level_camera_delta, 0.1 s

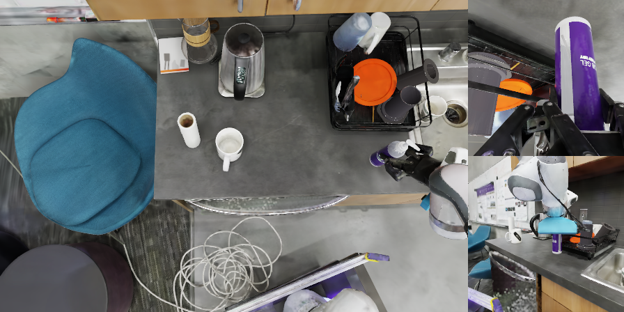R 469 966 254, -41 70 58, -81 1 -58, 48. Camera 1107, 0 97 24, 100 0 0

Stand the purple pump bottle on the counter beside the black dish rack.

R554520517498510499460
